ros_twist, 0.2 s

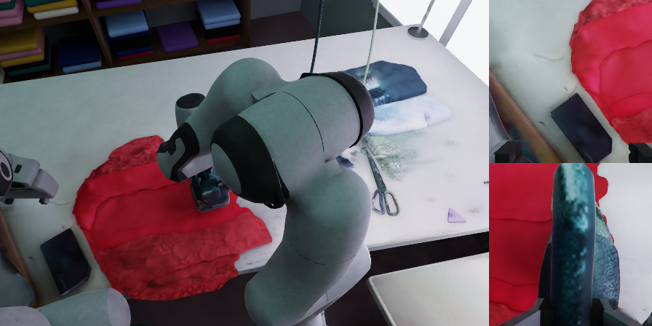R 415 -73 151, -5 0 -100, 18 -98 -1, 23. L 373 383 235, -1 0 -100, -22 -97 0, 78. Camera -150 -72 979, 56 -13 -82, -22 -97 0

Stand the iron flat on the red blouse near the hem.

right_twist: {linear: {x: 0.003, y: 0.005, z: -0.092}, angular: {x: 0.00, y: 0.00, z: -0.02}}
right_gripper: {position: 0.000}
left_twist: {linear: {x: 0.000, y: 0.000, z: 0.000}, angular: {x: 0.00, y: 0.00, z: 0.00}}
left_gripper: {position: 0.078}
